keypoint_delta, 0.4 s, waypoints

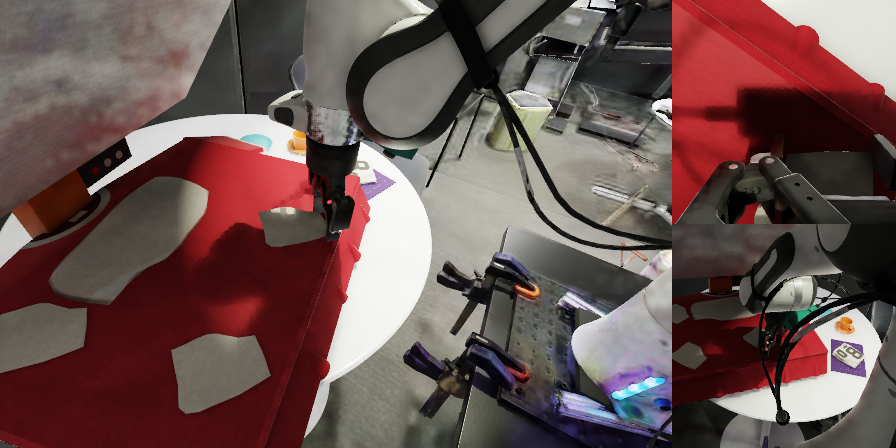R 20 386 410, 1 100 -2, 33 -2 -94, 62. Camera 526, 7 69 72, 100 -10 0

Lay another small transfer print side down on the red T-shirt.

R469509419501498494496501513
